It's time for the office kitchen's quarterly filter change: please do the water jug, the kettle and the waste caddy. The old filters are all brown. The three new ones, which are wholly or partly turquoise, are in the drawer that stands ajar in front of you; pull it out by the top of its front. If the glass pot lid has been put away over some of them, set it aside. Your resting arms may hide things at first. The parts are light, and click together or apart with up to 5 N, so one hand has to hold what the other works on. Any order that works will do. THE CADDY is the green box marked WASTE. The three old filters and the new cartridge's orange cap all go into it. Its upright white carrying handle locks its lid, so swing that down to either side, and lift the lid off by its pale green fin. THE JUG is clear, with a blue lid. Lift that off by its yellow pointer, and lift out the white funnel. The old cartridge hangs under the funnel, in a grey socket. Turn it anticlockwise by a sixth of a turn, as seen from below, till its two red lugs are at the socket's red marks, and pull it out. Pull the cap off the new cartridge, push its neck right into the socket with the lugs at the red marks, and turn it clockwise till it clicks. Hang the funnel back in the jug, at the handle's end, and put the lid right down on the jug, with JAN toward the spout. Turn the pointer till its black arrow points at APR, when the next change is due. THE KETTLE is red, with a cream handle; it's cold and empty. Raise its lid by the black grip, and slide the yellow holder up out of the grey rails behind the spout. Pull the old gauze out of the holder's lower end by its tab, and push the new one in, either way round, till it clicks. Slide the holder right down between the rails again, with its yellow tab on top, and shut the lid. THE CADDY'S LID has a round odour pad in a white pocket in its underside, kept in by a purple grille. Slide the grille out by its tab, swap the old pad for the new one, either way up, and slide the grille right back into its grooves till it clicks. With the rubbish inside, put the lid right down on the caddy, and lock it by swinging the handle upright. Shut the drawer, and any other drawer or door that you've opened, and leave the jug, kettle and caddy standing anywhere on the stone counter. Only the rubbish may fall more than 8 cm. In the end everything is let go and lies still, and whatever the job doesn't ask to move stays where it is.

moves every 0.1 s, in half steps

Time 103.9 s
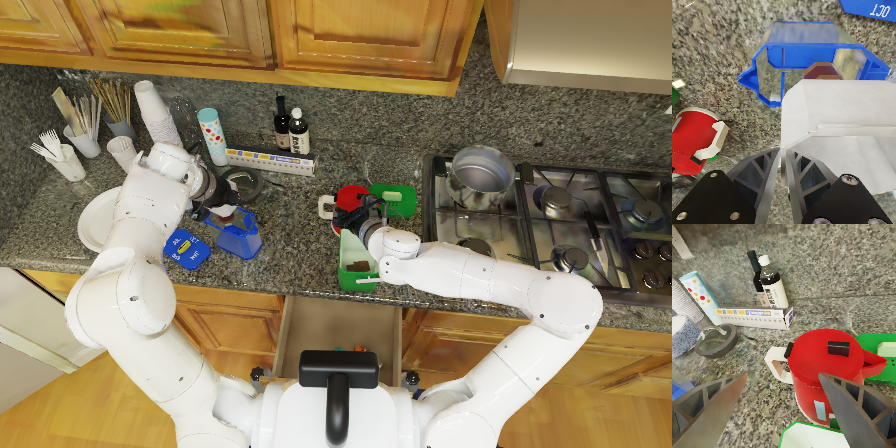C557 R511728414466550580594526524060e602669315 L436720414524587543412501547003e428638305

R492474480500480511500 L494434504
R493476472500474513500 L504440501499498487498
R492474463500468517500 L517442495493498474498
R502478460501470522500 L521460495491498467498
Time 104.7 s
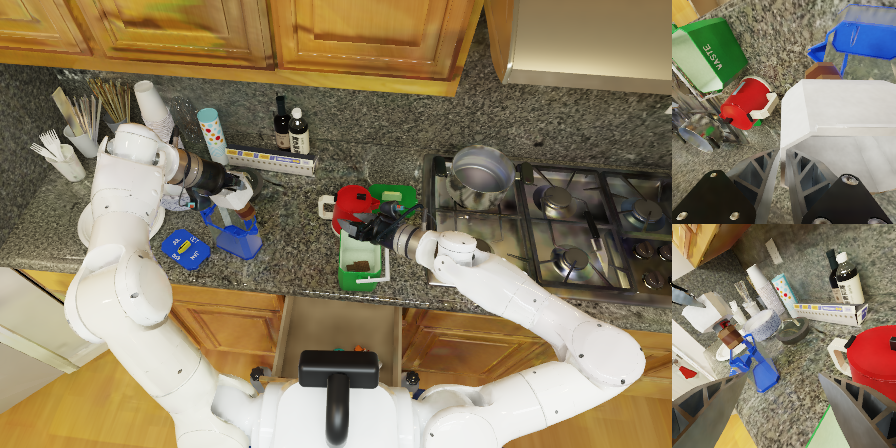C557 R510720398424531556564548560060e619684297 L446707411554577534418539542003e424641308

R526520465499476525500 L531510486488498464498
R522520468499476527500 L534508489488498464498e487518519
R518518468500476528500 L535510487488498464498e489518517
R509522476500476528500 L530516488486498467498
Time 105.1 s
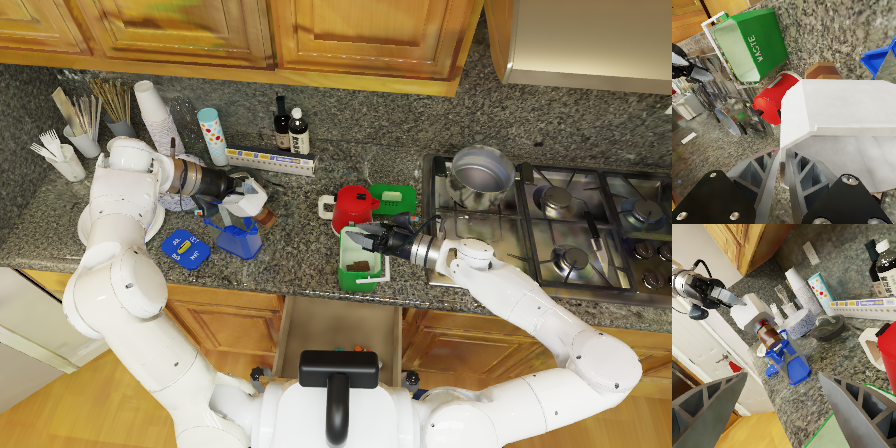C557 R513722391410513541540557571060e620690296 L454708408572563529431562537003e420645311

R499522480499476527500 L530512488487498465498
R487522489498482518500 L533510486488498464498
R484516498498490512500 L533510485488498464498
R480506501500494506500 L533510486486498463498
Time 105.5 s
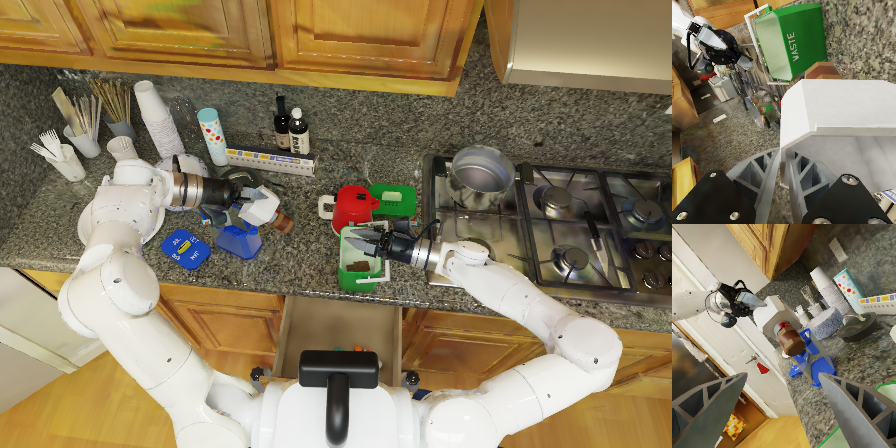C557 R510725389405502530525562575060e618692303 L460709406586545525449580530003e415650314

R480504503500496504500 L535508487486498463498
R479500505 L533510486488498464498
R477502504499496504500 L533510486488498464498e463538503
R486500503 L530508488487498465498e461542503
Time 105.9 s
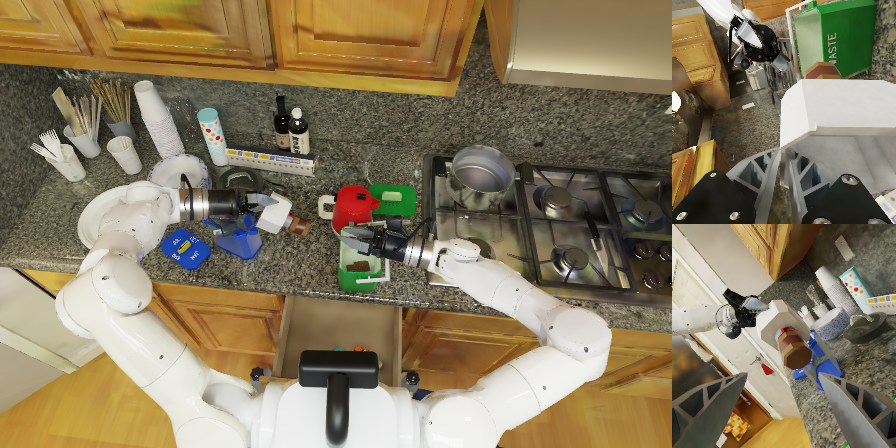C557 R506725390404500528522562575060e616692307 L467711403594524523471593522003e410657316

Re502512501 L528504487488498468498
Re504510495 L517504494494500481498
L515504493495500483498
L517500494494498481498e477528498
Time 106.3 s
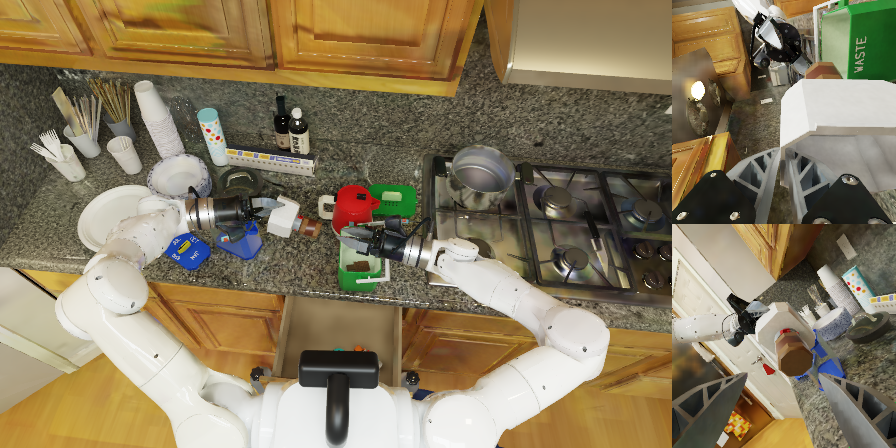C557 R505725390404499527521562575060e616693308 L471712402597511523485597517003e406662317

L515502493493498485498e474528495
L510500495495500485498
L512498496497500484498
L510502497496500488498
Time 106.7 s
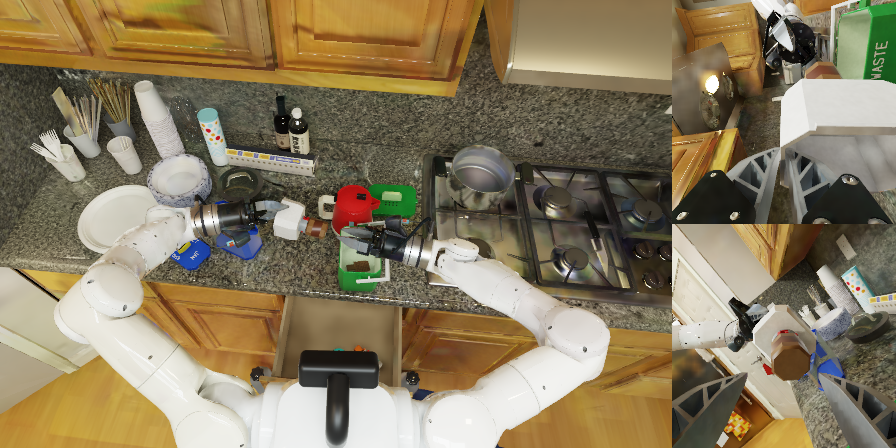C557 R505725390404499527521562575060e616693308 L474712401597502523494599514003e403667317

L510502495496500488498
L512500496495498485498e482526498
L510502495496498488498e479526494
L503498497498500493498
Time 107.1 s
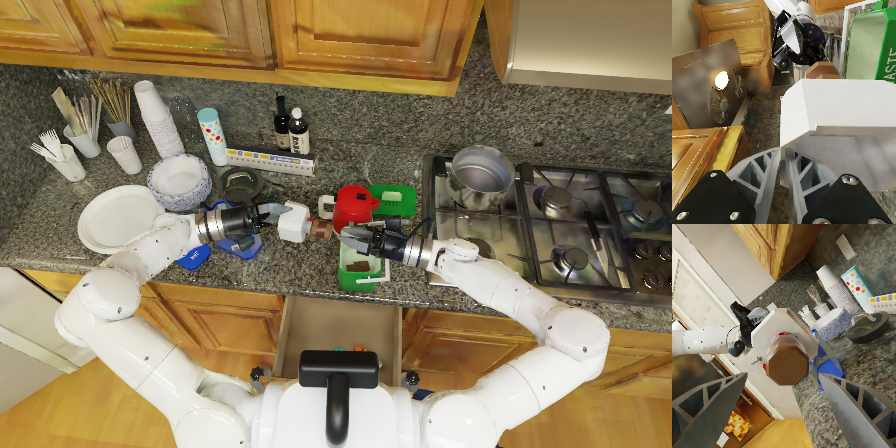C557 R505725390404499527521562575060e616693308 L476713400597496524501599511003e400670317

hold
hold
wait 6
R481506506503500503500
R464510510504502508500
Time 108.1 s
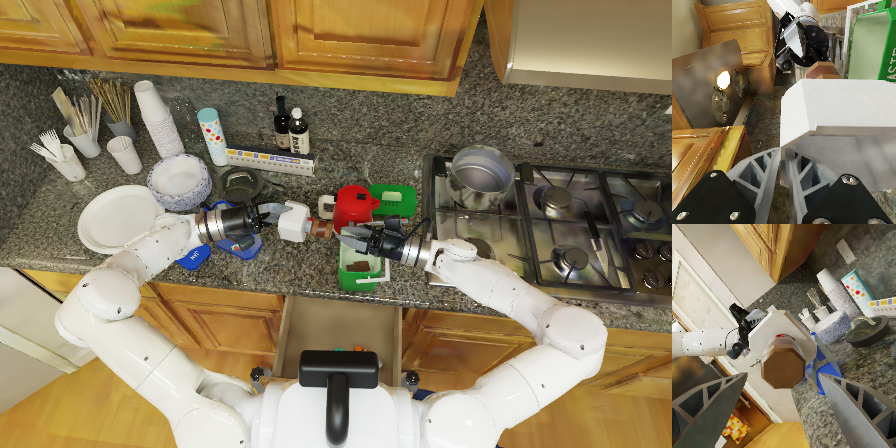C557 R504725391404497528520561576060e615693309 L476713400597495524502599511003e400671317

R467510503
R473506503
R472500507
R471500504
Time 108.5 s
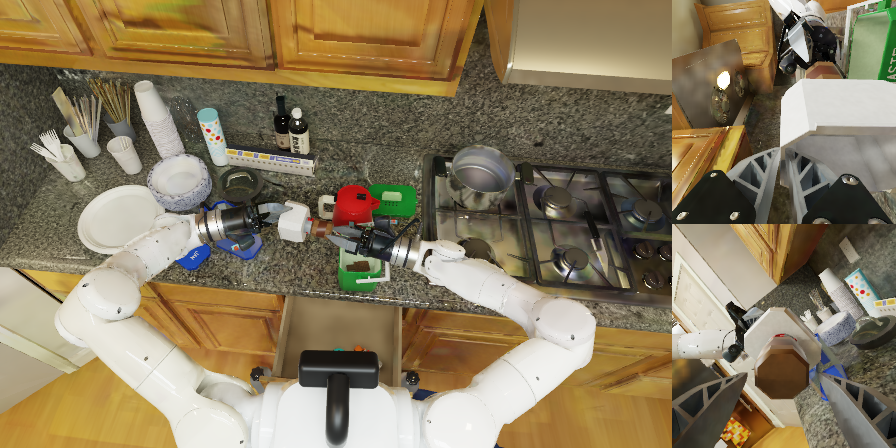C557 R498726392404496528520562576060e612694313 L476713400597495524502599511003e400671317

R483500505
R486500503
R486500503
R484500503
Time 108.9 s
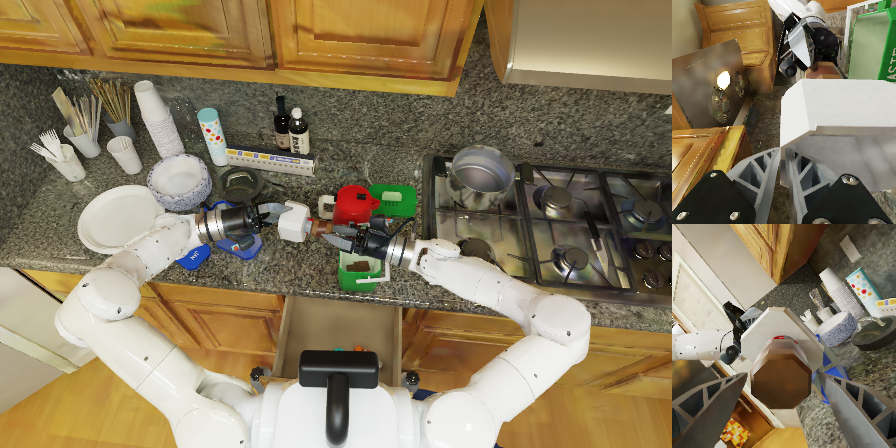C557 R495726393404496528520562576060e611694315 L476713400597495524502599511003e400671317

R483498505
R483498505
R486500503
R491502501
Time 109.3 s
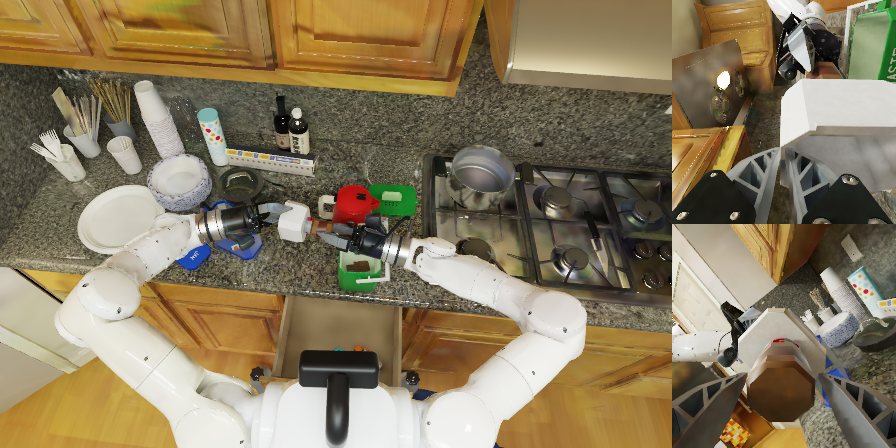C557 R493726394404496528520562576060e610694317 L476713400597495524502599511003e400671317

hold
hold
hold
R498500499500500500460
R498500499500500500460
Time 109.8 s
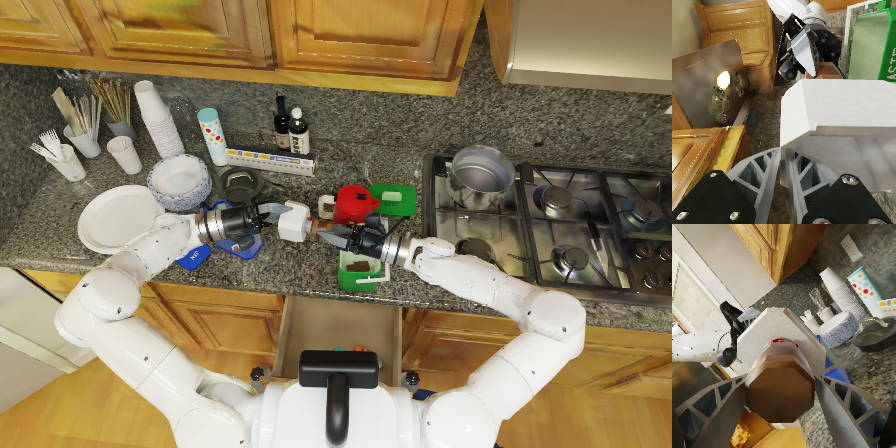C557 R492726394404496528520562576045e609694317 L476713400597495524502599511003e400671317

R498500499500498500460
R500500500500500500460
R500500500500500500460
R501500498500500500460
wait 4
R500500500529500491490
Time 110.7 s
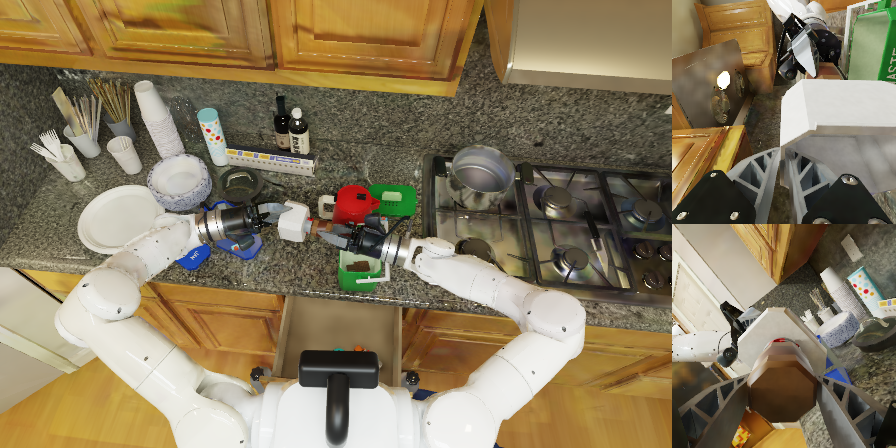C557 R492726394404495528520558579044e609694317 L476713400597495524502599511003e400671317

R500500500559502483490
R500500500567504480490
R498500499567504480490
R498500499567502480490e503508499
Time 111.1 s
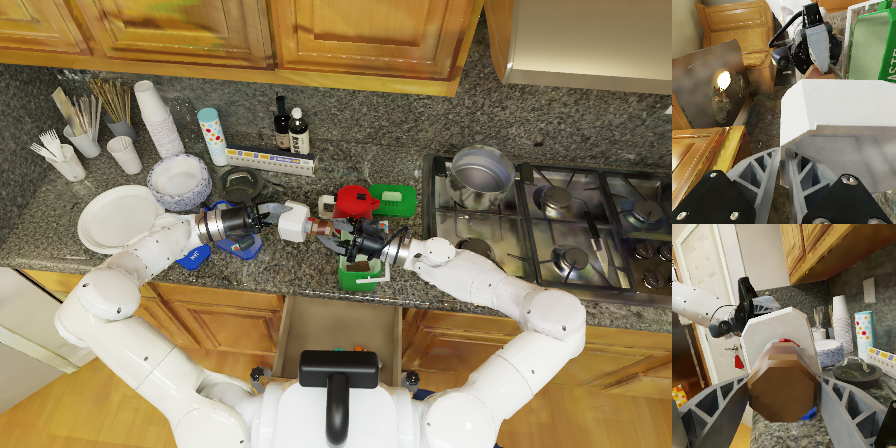C557 R492726394404496528528510596044e609693317 L476713400597495524502599511003e400671317

R498502499568502478490e503510497
R500500500569504481490
R500500500567502480490
R498500499536500488490
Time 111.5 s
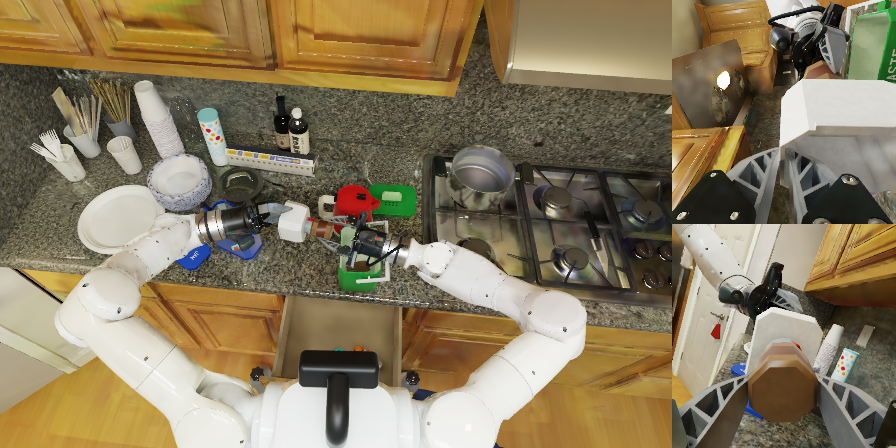C557 R493726394404496528527463589044e610694317 L476713400597495524502599511003e400671317

R498500499510500497490
hold
hold
R507502498
R515502495
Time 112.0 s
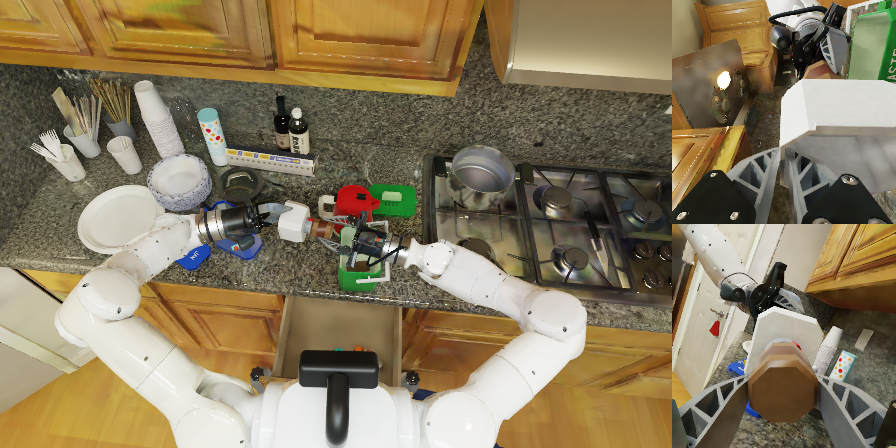C557 R493726394404496528527460588044e610694317 L476713400597495524502599511003e400671317

R524502492
R527504491e517514476
R519502494e513516483
R514498497
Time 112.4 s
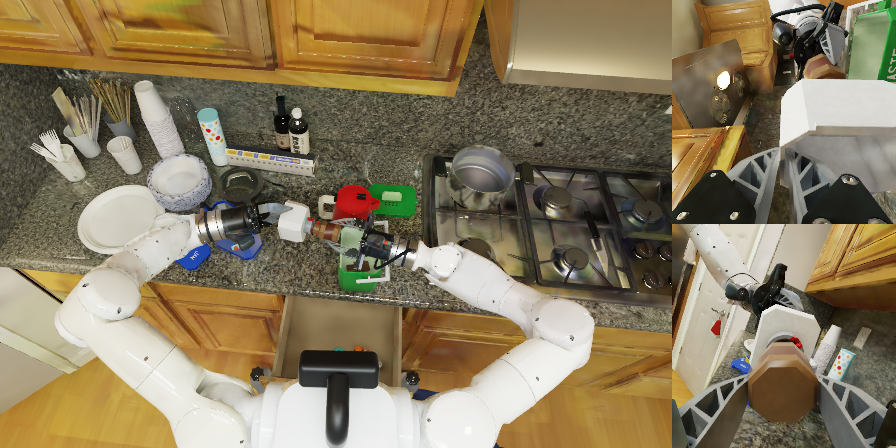C557 R498726392404496528527460588044e612696313 L476713400597495524502599511003e400671317

R512498496
R514500497
R515500495
R515500495
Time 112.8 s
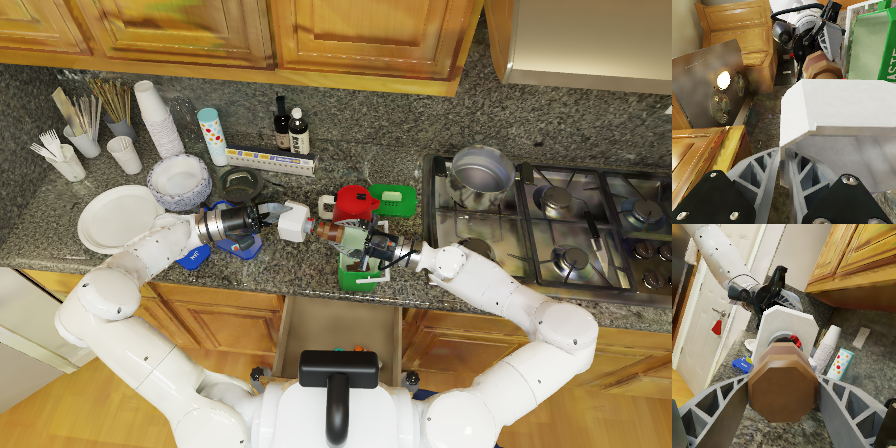C557 R500727391404496528527460588044e614696311 L476713400597495524502599511003e400671317

R515500495
R510498497
R504498500
hold
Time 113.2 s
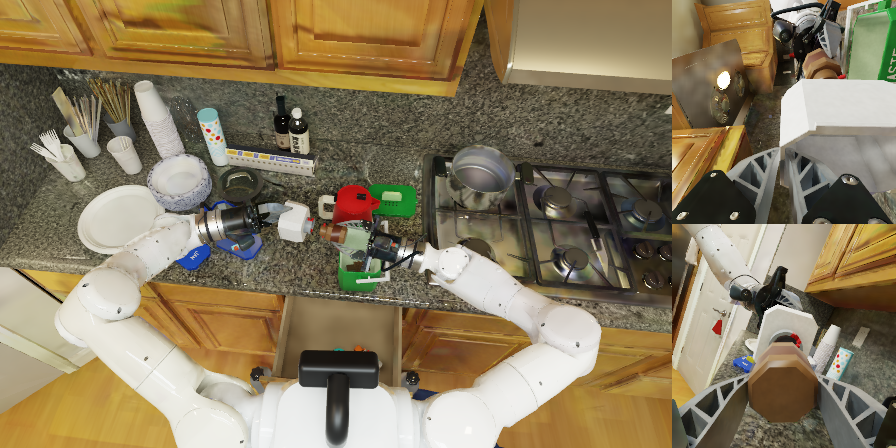C557 R502727391404496528527460588044e615695310 L476713400597495524502599511003e400671317

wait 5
R508502501491500488490 L503514497509506512498
R518506502483500477490 L506526496517510523498
R523496502482500472490 L510530497522512527498
R521496501484500473490 L510528497522514527498
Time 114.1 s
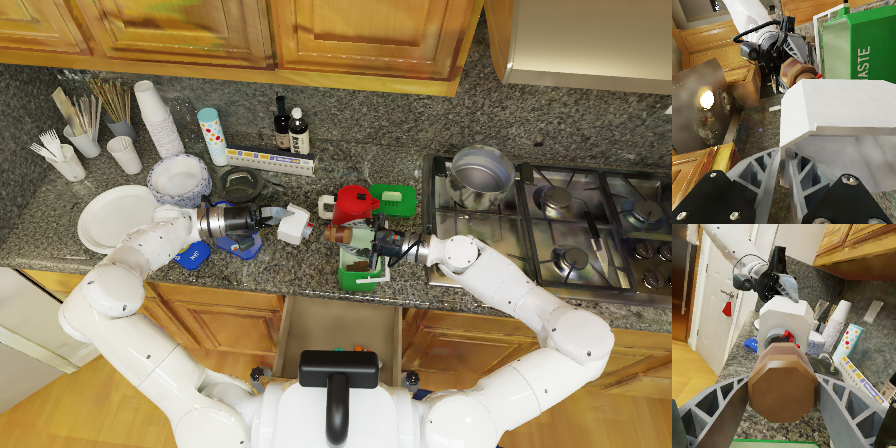C557 R506729391405515527521467592044e616691307 L477718399598508517488596524003e402670318

R519496501484500473490 L508530496520514527498
R521500501482500472490 L507530498521512529498e505498504
R521498501482500472490 L508530496521512529498e504496501
R522498504482500472490 L507522498523514525498
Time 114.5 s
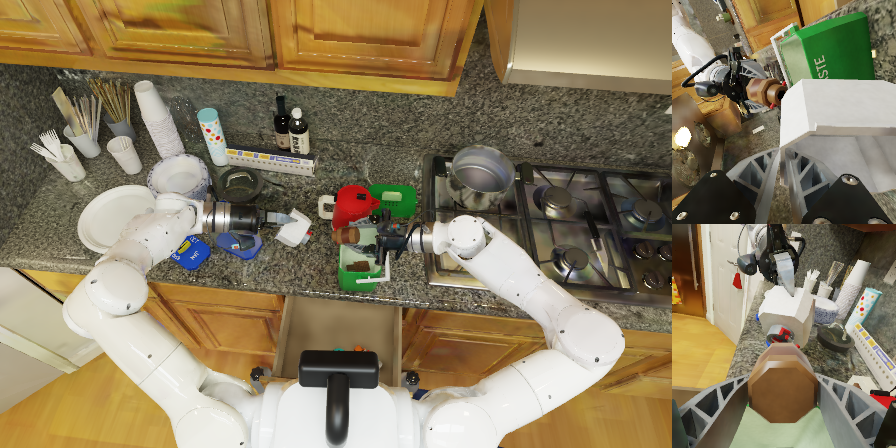C557 R510730391411538523515477596044e615686306 L478724398596526510472587540003e404668320

R520496503484500473490e490478511 L507526498522514527498
R521498506484500473490e486478516 L510528497522514527498
R521498506484500473490 L510528497522514527498
R523500506483500470490 L510530495519514528498
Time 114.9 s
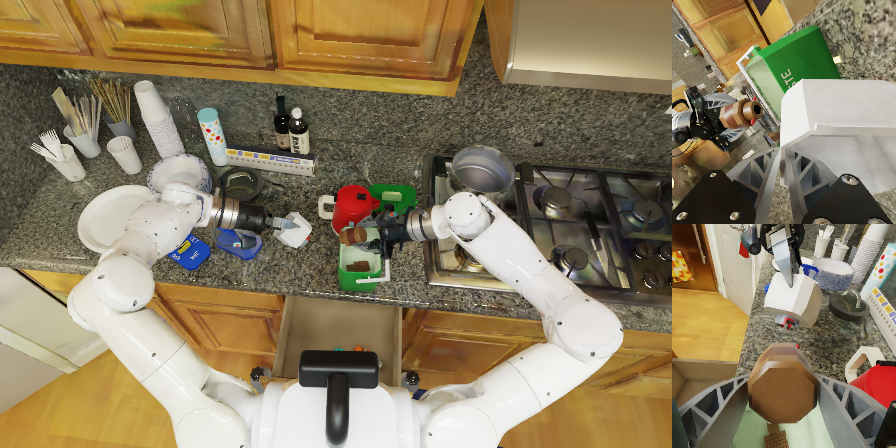C557 R515731391420558516512488599044e612680309 L479731398590543507461573556003e408664321

R524504505483500470490 L508528495519512528498
R523510506483500470490 L508528495522512527498
R519520507487502478490 L507530494522514527498
R512526507491502484490 L507530494521514529498
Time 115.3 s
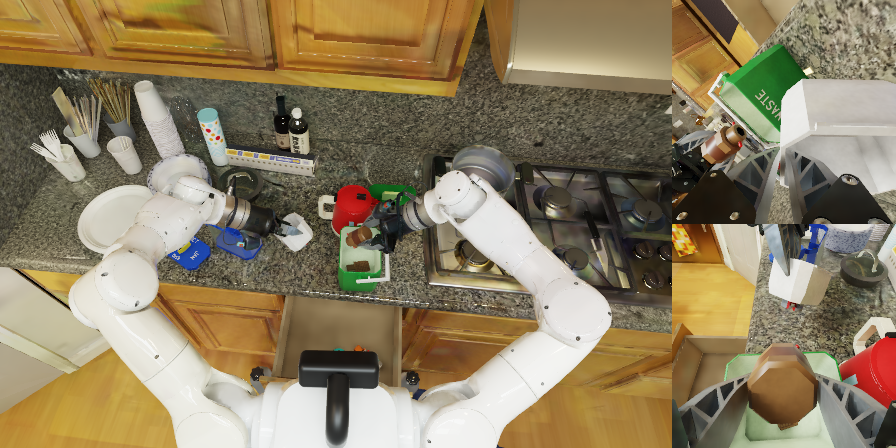C557 R519734391432573509510497599044e606674314 L481737397580559507454554570003e411659320

R510536502493500489490 L508532496521514529498
R506536502495500492490e492512516 L508530495520514527498
R504534501496500494490 L508532495519514528498
R497526501 L508532495521514529498
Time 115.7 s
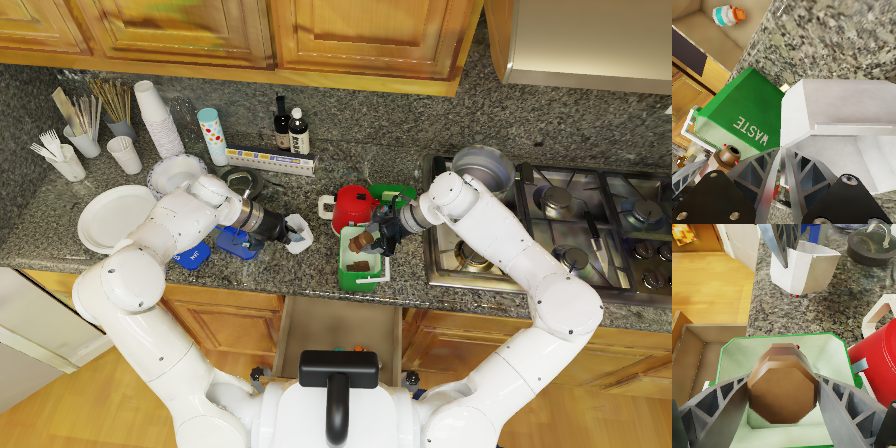C557 R520740391436576506510500599044e605675317 L482744396567573510452533581003e416654319

R499524502 L508536495522514527498
R501526503 L507538492522514527498
R500528500 L507540494518512526498
R501528498 L507540494516510521498
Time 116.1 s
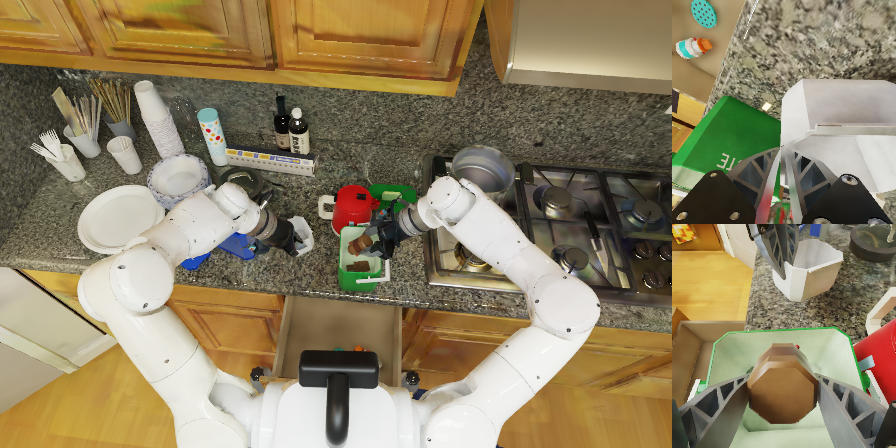C557 R520745391436576506510500599044e605677317 L483752396554583516455512589003e421650318

R501518498 L506540496513508517498
R502508501 L504540495510508514498e527492508
L503536497507506511498
L498538495505504510498
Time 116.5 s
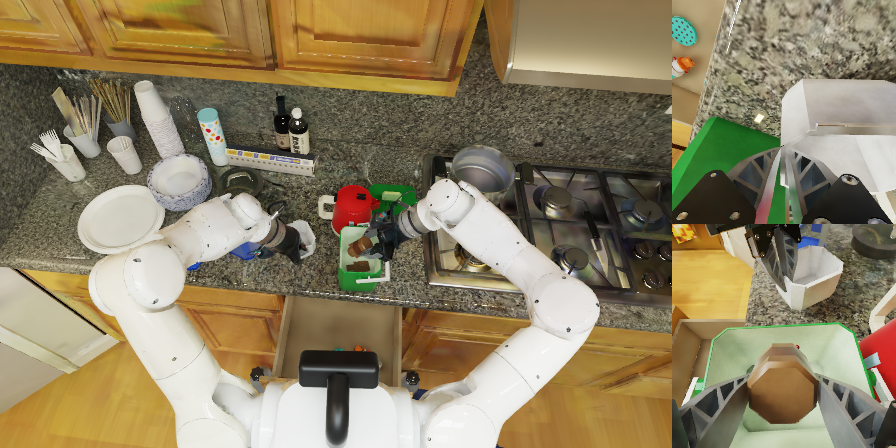C557 R520746391436576506510500599044e605677317 L484759396547586520459501591003e425648319

L499524497502502505498
L499522497
L498522499
L498518499
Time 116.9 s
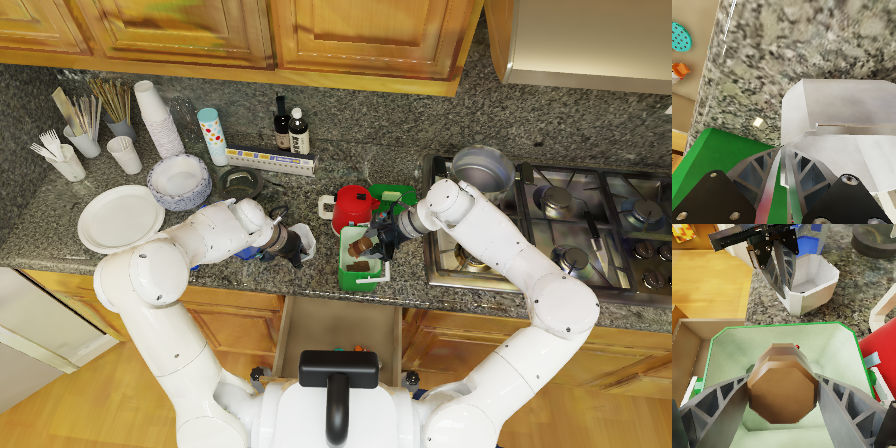C557 R520746391436577506510500599044e605677317 L484763395546586520459500591003e426649321

L498516499
L498518499
L496516499
L496514499
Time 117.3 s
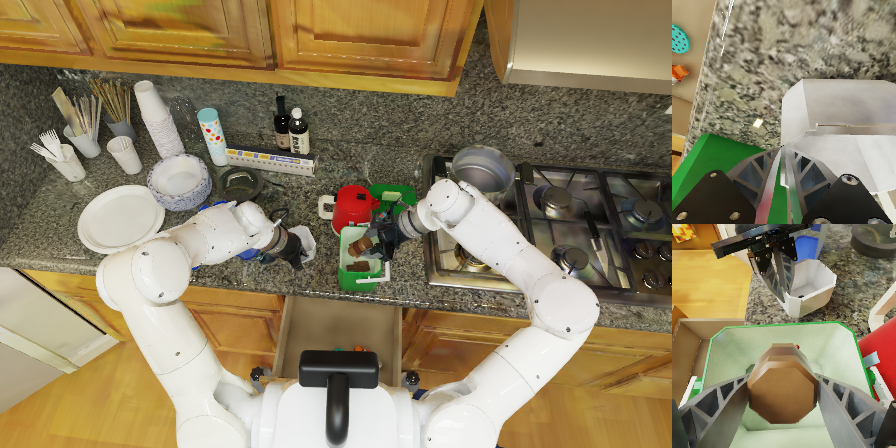C557 R520746391436577506510500599044e605677317 L484765395546586520459500591003e426650322

L498516499
L498514499
L498508499
L498504499
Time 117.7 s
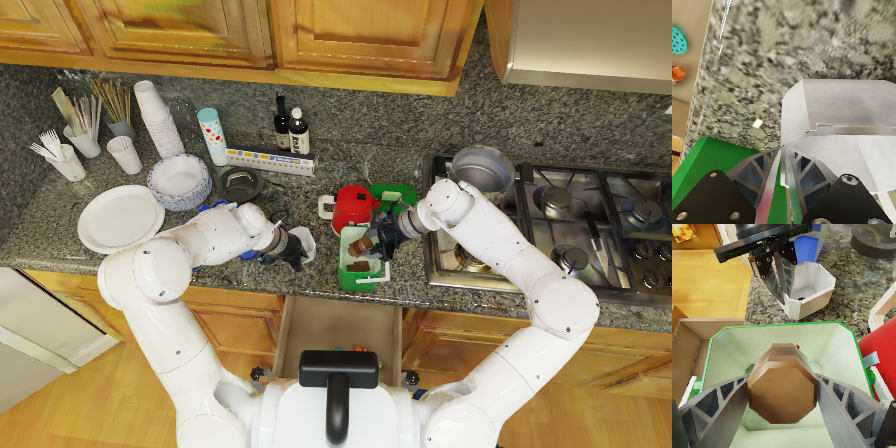C557 R520746391436577506510500599044e605677317 L484767396546586520459500591003e426651323

L498504499
L498504499
L498504499
L498504499
L498504499
L498504499
L498504499
L498502499
L498502499
L496504499
L496504499
R500500500500500500516 L498502499499500502534
R500500500500500500516 L498502499499500502534
R500500500500500500513 L500500500500500500524
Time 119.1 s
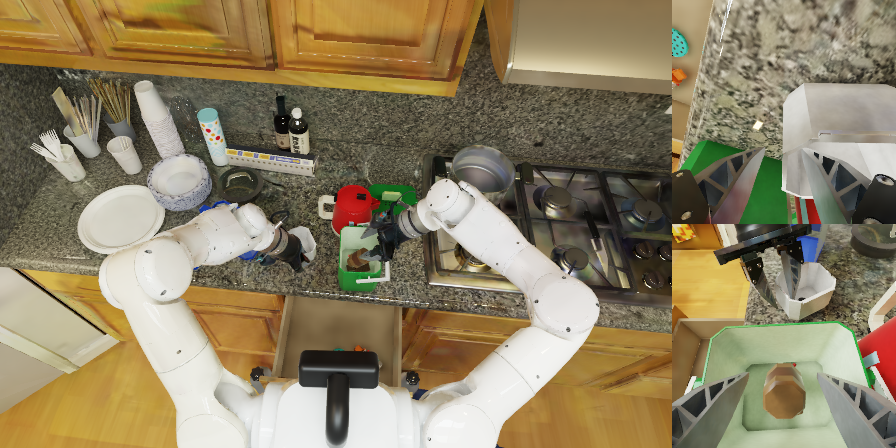C557 R520746391436577506510500599058e605677317 L483767395545587520459500591033e426651323

L499498502501500498506
hold
hold
hold
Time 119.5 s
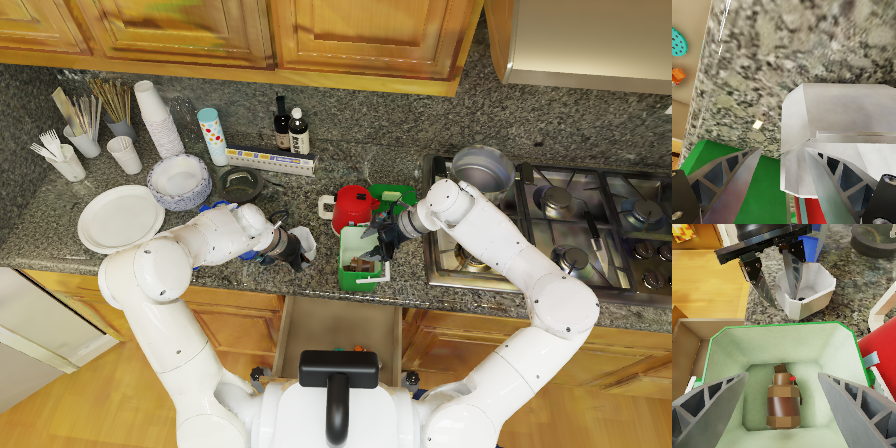C557 R520746391436577506510500599058e605677317 L483767395546587520459500591036e426651322

L489476494
L476452489
R500482500 L471438487499494502500
R500464500 L472438483497486501500
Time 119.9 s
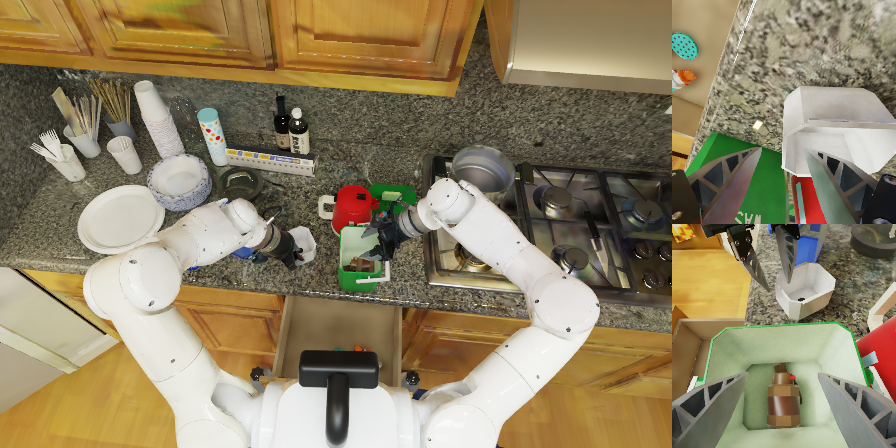C557 R520745391436577506510500599058e605677317 L479759393544587520456501590036e424647317

R498452499 L490458475496476500500
R498454499 L500478470493470502500
R498472499 L514500461491470501500
R500488500 L523508461491468501500e528474481
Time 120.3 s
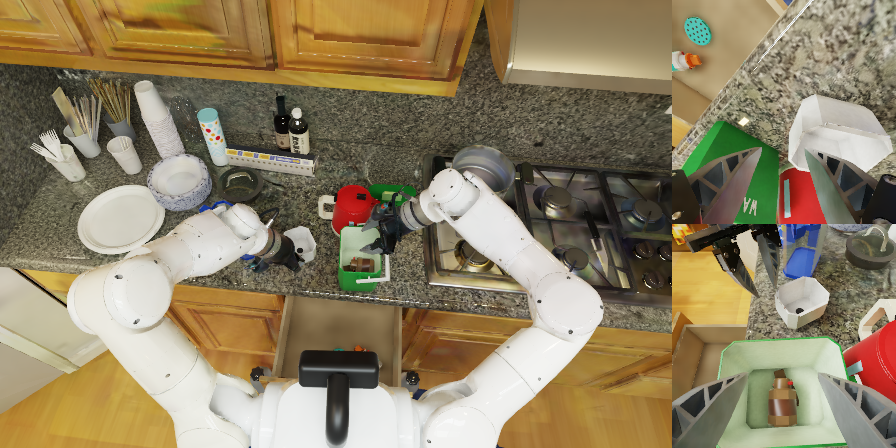C557 R520738392436577507510500599058e605674317 L479756387539589525437506577036e424642309

R501498498 L530520458489468502500e540476489
L530526458488468504500
L534534455488468504500
L536536454489468502500
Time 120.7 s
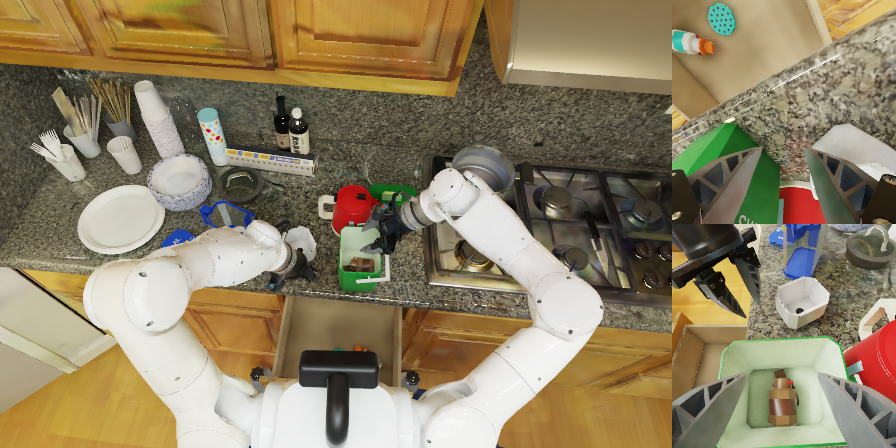C557 R520737391436577507510500599058e605674317 L485761379531591526419511558036e433638309

L538540454489468502500
L536542454488468504500
L539546452488468504500
L541550453486468503500
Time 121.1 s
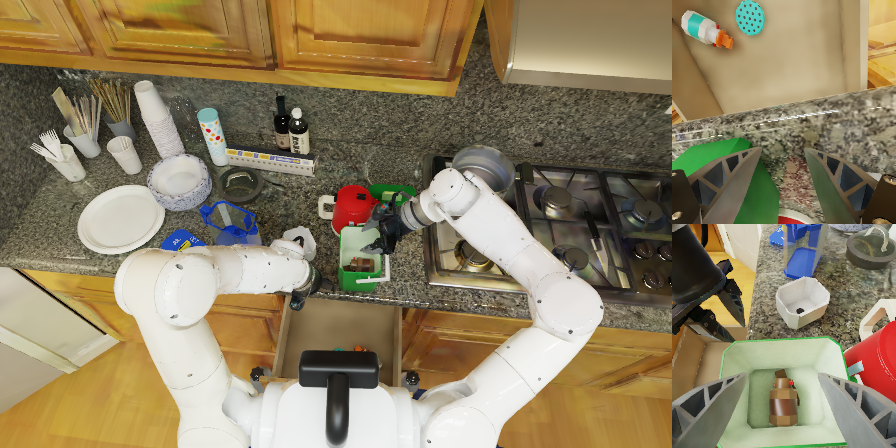C557 R520737391436577507510500599058e605674317 L492770371523594526407513534036e442638312

L539554452486470503500
L539554457488472504500
L524536470490484503500
L527538474490484503500
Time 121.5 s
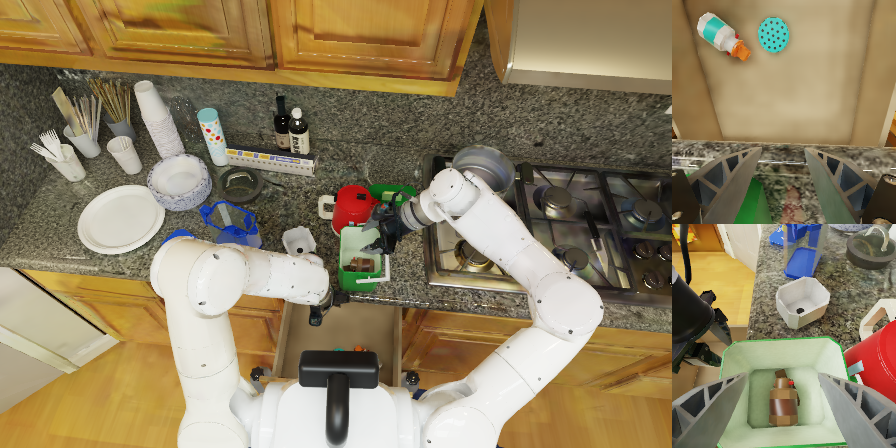C557 R520737391436577507510500599058e605674317 L499778365517596522402513515036e452641318

L533546474490474503500
L527536474490486503500
L523534477490486503500
L532542478490476503500
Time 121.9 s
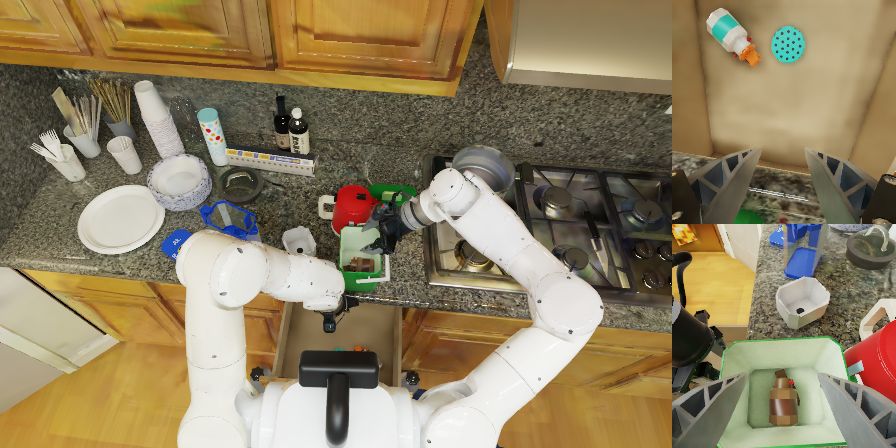C557 R520737391436577507510500599058e605674317 L504786361512598519401512499036e459646324

L540552466489472502500
L538550465489470502500
L536544466489468502500
L537542469489466502500
